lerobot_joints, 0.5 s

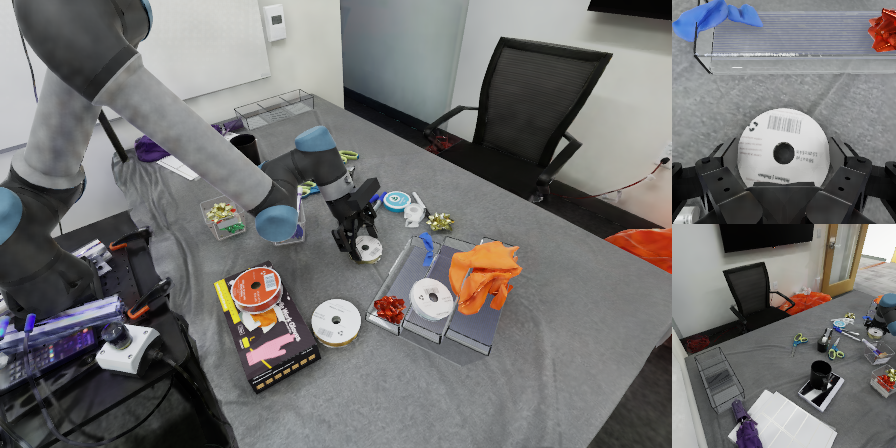R joints -211 -48 103 -167 -105 33, 629 -290 31, 17 -40 -90, -92 -39 0, 78. Camera 266 -729 617, 40 63 -67, 81 -58 -5
{"j1.pos": -210.5, "j2.pos": -47.6, "j3.pos": 103.1, "j4.pos": -167.0, "j5.pos": -105.0, "j6.pos": 33.5, "grip.pos": 92}

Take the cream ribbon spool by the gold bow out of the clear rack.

{"j1.pos": -210.5, "j2.pos": -47.7, "j3.pos": 103.3, "j4.pos": -167.1, "j5.pos": -105.0, "j6.pos": 33.5, "grip.pos": 100}
